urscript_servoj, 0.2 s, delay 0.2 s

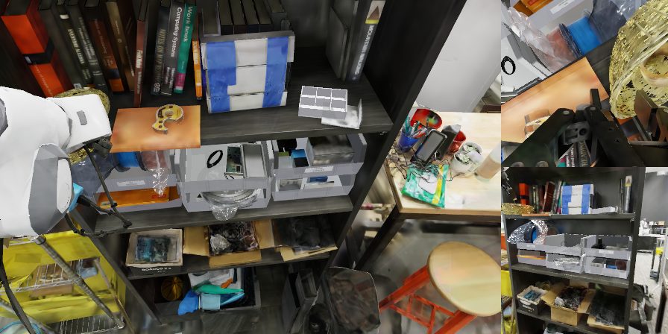R joints -38 -57 45 -105 47 108 30, 398 386 585, 63 23 -74, 16 90 41, 40. Camera -16 3 1053, 63 8 -77, 13 -99 1
servoj([-0.6637, -0.9978, 0.7935, -1.8258, 0.8261, 1.8871, 0.5215])
rq_move(139)

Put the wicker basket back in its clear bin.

servoj([-0.6693, -0.9144, 0.8578, -1.8640, 0.8730, 1.9956, 0.3848])
rq_move(159)
